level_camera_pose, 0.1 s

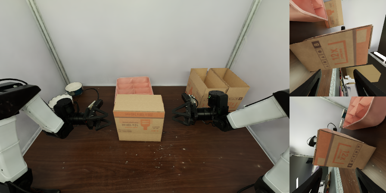R 136 443 406, -98 15 10, 17 93 31, 74. L -175 468 403, 100 2 0, 1 -98 -21, 74. Camera 582, 0 64 77, 100 0 0
R534611352402515510517593531074 L456617351600502500501402479074

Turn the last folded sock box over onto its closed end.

R532610351400504503505595532075 L457617351600500501500402478075
